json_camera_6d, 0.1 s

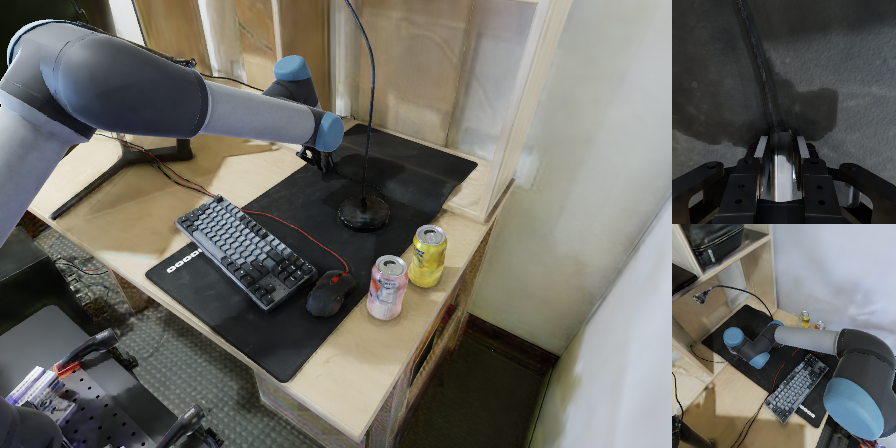R -31 -167 1114, 24 61 76, -75 61 -26, 18. Camera 640, 0 -75 -66
{"arm": {"position": [-0.031, -0.167, 1.114], "rotation": [0.620, 0.504, -0.602, -0.747, 0.613, -0.257], "gripper": 0.018}}

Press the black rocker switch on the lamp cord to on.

{"arm": {"position": [-0.035, -0.173, 1.105], "rotation": [0.620, 0.504, -0.602, -0.748, 0.612, -0.258], "gripper": 0.037}}
